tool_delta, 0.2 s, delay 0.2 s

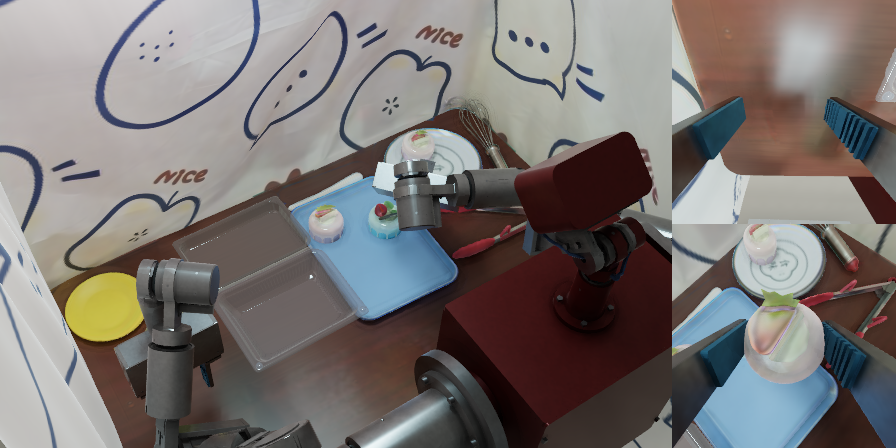R 160 1150 1022, 16 82 55, 96 1 -30, 59. L -240 1185 644, 1 100 0, 84 -1 54, 74. Camera 1274, 0 77 64, 100 0 0

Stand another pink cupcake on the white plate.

R513494521505495490496
